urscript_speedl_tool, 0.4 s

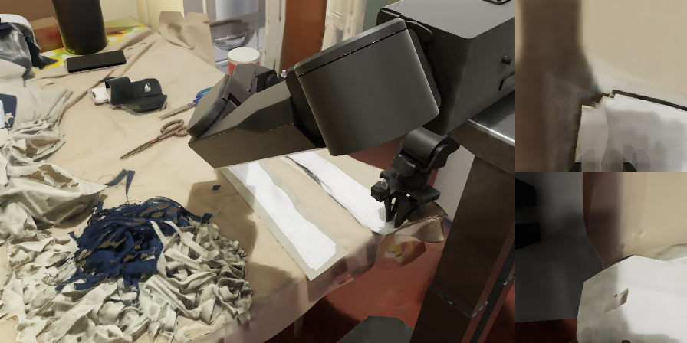R 273 712 715, -20 97 -15, -59 0 81, 18. L 30 714 1033, 16 96 22, 81 0 -58, 18. Camera 735, 0 63 77, 100 0 0

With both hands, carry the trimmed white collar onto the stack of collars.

speedl(in_tool([0.010, 0.002, -0.044, 0.00, -0.01, -0.01]), a=5) # right
rq_move(206) # right
speedl(in_tool([0.007, -0.001, -0.028, 0.01, -0.01, 0.00]), a=5) # left
rq_move(206) # left
